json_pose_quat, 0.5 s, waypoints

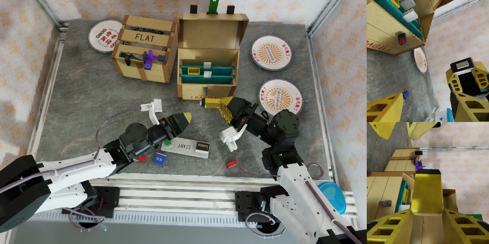R 276 -135 222, 57 82 -8, 7 4 100, 33. L 249 -19 174, 60 -78 -17, -19 -35 92, 52. Camera 10 -29 844, 32 2 -95, 3 -100 -1
{"right": {"position": [0.276, -0.135, 0.222], "rotation": [0.194, 0.233, 0.696, 0.651], "gripper": 0.033}, "left": {"position": [0.249, -0.019, 0.174], "rotation": [0.560, 0.758, 0.110, 0.317], "gripper": 0.052}}

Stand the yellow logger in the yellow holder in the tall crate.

{"right": {"position": [0.286, -0.138, 0.261], "rotation": [0.242, 0.122, 0.653, 0.707], "gripper": 0.000}, "left": {"position": [0.262, -0.034, 0.233], "rotation": [0.628, 0.665, 0.201, 0.349], "gripper": 0.053}}
